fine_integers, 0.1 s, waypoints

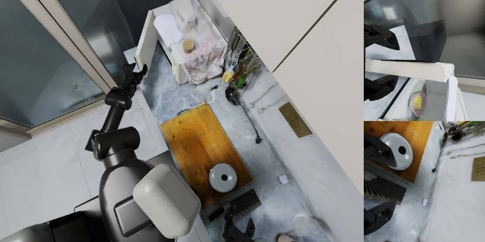R 355 -252 178, 75 31 -59, 39 -92 2, 81. L 229 779 132, 54 78 -31, 82 -57 1, 60. Camera 160 25 1118, 13 27 -95, 90 -45 0
35455,-25161,17844,-26072,-5428,-13291,8127,22917,77884,13166,-19298,-10229,-14029,5981

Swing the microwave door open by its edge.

33324,-17723,14705,-24673,-8013,-12258,6834,16372,83488,13142,-19040,-10452,-13744,5935
